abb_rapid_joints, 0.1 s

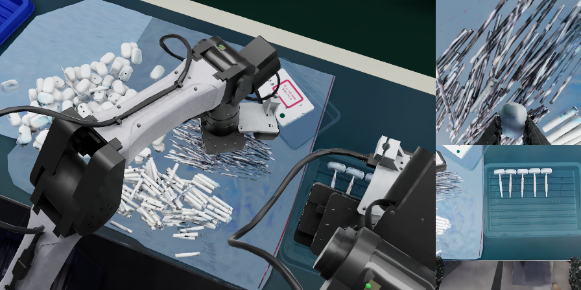R joints -14 77 100 -85 -6 -12, 273 -228 312, 48 -1 -88, -1 -100 1, 94. L joints -23 135 118 -74 0 36, 417 4 46, -2 1 -100, -86 -51 1, 19. Camera 66 -131 890, 38 15 -91, 37 -93 0
T_ROB_R: MoveAbsJ [-14.4,77.0,99.9,-84.7,-5.8,-12.3], vmax, fine, tool0;
T_ROB_R: g_MoveTo 94.0;
T_ROB_L: MoveAbsJ [-23.1,135.0,118.0,-74.1,0.2,35.7], vmax, fine, tool0;
T_ROB_L: g_MoveTo 18.9;

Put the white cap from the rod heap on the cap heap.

T_ROB_L: MoveAbsJ [-23.1,134.7,118.1,-74.1,-0.1,35.4], vmax, fine, tool0;
T_ROB_L: g_MoveTo 15.6;
